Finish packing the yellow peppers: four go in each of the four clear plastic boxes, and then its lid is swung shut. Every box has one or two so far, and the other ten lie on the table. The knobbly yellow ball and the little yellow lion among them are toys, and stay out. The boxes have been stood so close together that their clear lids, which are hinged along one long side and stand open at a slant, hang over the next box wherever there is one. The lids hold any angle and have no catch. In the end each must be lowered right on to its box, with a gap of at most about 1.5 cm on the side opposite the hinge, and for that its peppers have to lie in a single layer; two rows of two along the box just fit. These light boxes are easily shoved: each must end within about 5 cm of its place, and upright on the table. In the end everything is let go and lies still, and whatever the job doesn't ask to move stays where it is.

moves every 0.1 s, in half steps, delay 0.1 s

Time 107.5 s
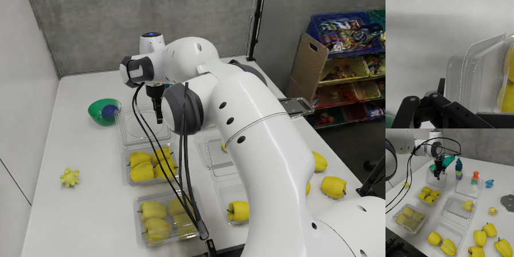C541 R463679471499600498527499404087e510580366

R515474460490504493500
R515474457490504493500
R515474454490504493500
R515474451488504495500
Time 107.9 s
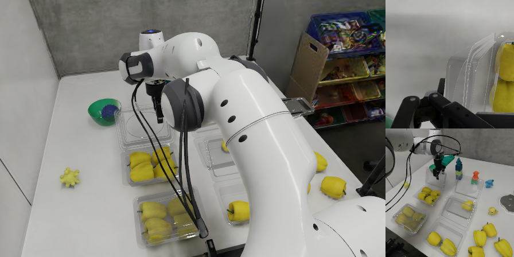C541 R464677468500600494527494404087e511577365

R515472446487504493500
R516472441487504493500
R516472438486504495500
R517474437486504495500
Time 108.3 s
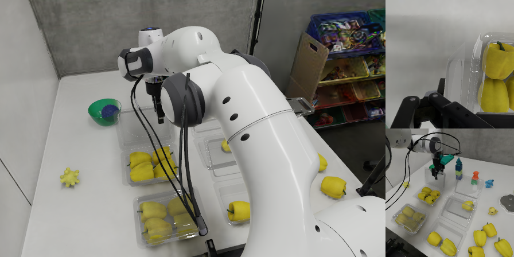C541 R466674463503599489527489404087e511574365

R515476440486504495500
R512482451490504496500
R508484456491504498500
R508486459491504498500
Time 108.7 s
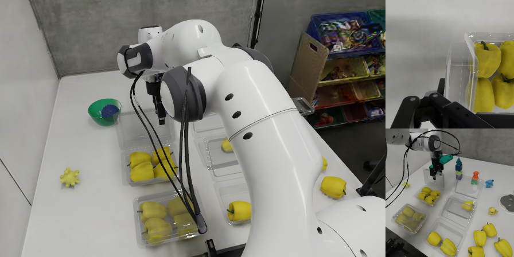C541 R467672458504599484526483405087e511571364

R507486457491504498500
R507484457491504498500
R505484459491504498500
R505482459491504498500
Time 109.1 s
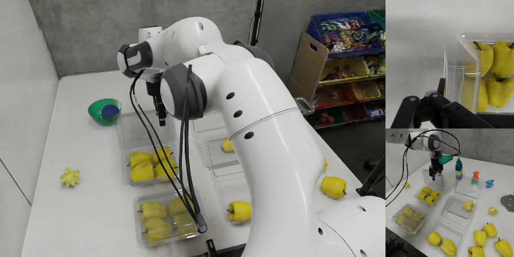C541 R468672455505598480526479406087e511569363

R504484466494504497500
R503486470
R502488474
R502490477
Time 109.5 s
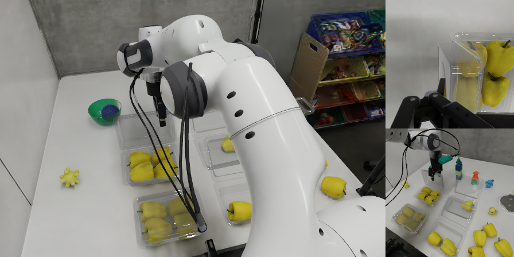C541 R469671454505598479526478406087e511568363

R501490479
R501490479
R502492480
R504496484
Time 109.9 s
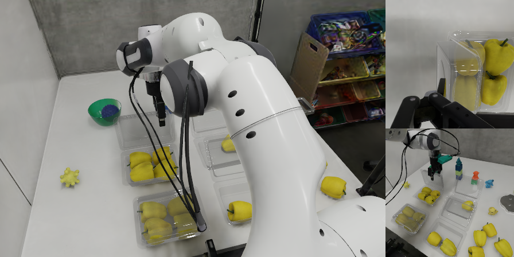C541 R468669452505597478525478406087e511566363

R505504488
R506508497
R504508501
R502508507
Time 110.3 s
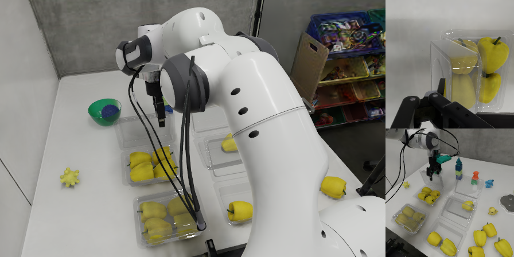C541 R469669450505597477524476406087e512564362

R500504508
R500502508
R499500507
R500500506
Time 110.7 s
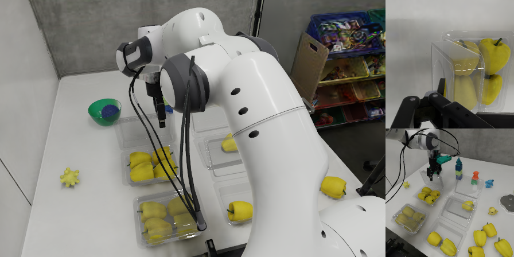C541 R469670450506597478524477406087e512564362

R499500504
R499500504
hold
hold
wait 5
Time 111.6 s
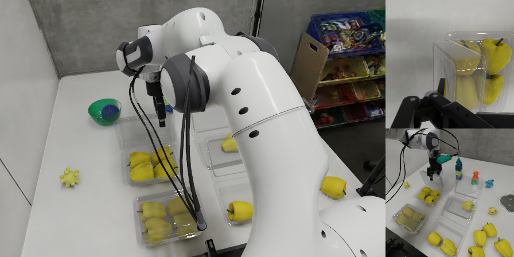C541 R469669451506597478524477406087e512564362

R500504500
R500504500
R505500480493500499500
R510494460487500496500
R512490449484500496500
R513488444487500496500
R512488443490500499500
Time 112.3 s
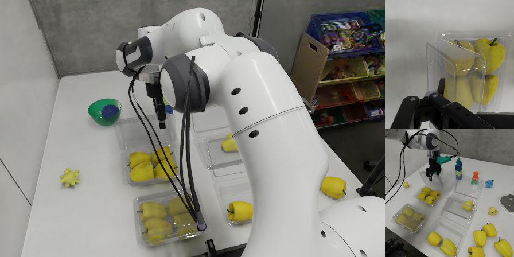C541 R469670447507596474524473407087e512564362

R513486439493500499500
R511484434
R510486436
R509490437501500501500
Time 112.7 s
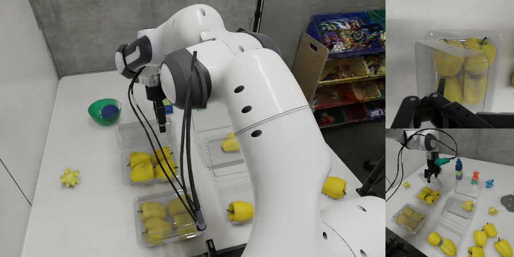C541 R470670442507595471524470408087e512560360

R509494437504500501500
R510496433507502501500
R511498432509502502500
R512504424510502501500
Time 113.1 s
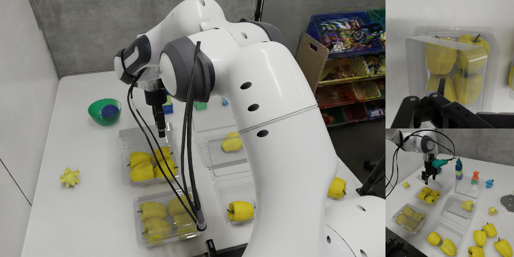C541 R470672436507596474525473407087e512554357

R514510420511502502500
R515524410514502502500
R515536405517500505500
R518526419513500504500
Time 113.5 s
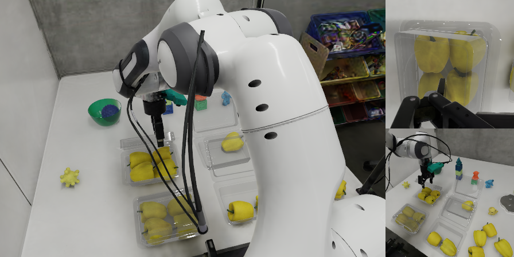C541 R469677428505598480525479405087e512547353

R520532423513502504500
R520536428514502502500
R519524444511502502500
R519530447510502501500
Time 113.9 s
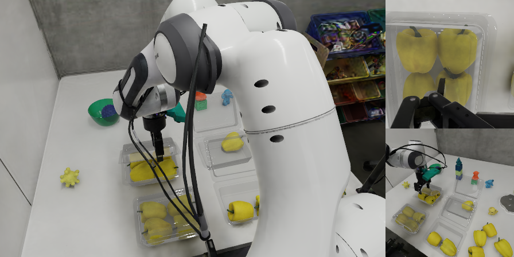C541 R468684420503599486526485404087e512544350

R518528457507502501500
R521530462507502501500
R519518471
R518518478
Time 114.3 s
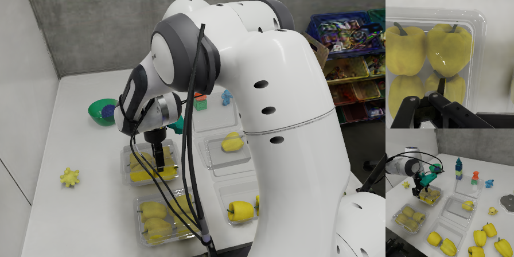C541 R469689415502599488526488404087e511544349

R516518482
R516520485
R515524487
R514524488
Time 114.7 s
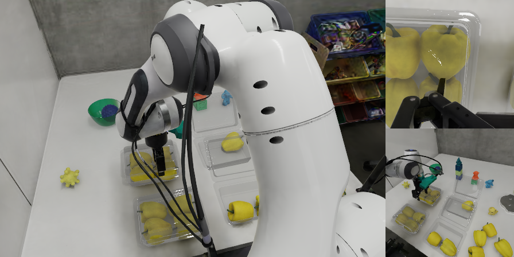C541 R470692414502599489526489404087e511544349

R512524490
R512522490
R511520491
R511514491
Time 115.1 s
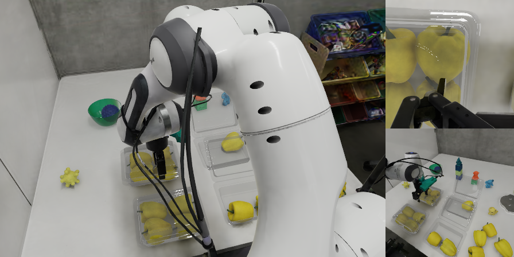C541 R470695413502599489526489404087e510545350

R511508494
R511508494
R511508494
R511508494
R511508494
R511506494
